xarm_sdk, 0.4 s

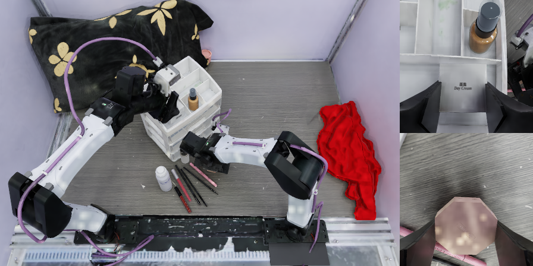R 235 -48 23, 47 -14 -87, -27 -96 1, 67. L 331 85 251, 56 -62 -54, -75 -67 0, 49. Camera -174 -10 966, 49 1 -87, -1 -100 -1
right.set_servo_cartesian([235.1, -47.6, 23.0, 179.1, -29.6, -15.2])
right.set_gripper_position(642)
left.set_servo_cartesian([331.2, 84.6, 251.2, -179.6, -57.0, -48.5])
left.set_gripper_position(476)

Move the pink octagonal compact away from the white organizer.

right.set_servo_cartesian([234.8, -47.4, 22.9, 179.1, -29.7, -15.1])
right.set_gripper_position(251)
left.set_servo_cartesian([331.2, 84.6, 251.2, -179.9, -56.4, -48.4])
left.set_gripper_position(615)
